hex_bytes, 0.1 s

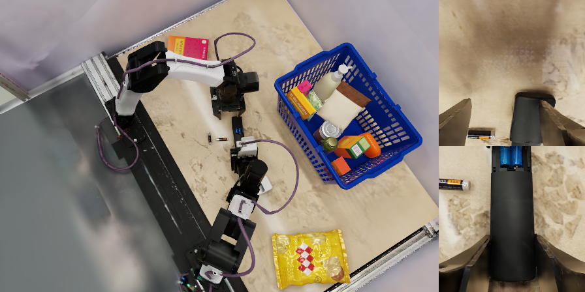R 72 1165 270, -11 48 87, 99 0 12, 38. L 27 1160 409, 0 100 1, 99 0 14, 59. Camera 1184, -1 97 24, 100 1 0

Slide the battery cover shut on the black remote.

800800800800800800FFF80F8017B0800800800530
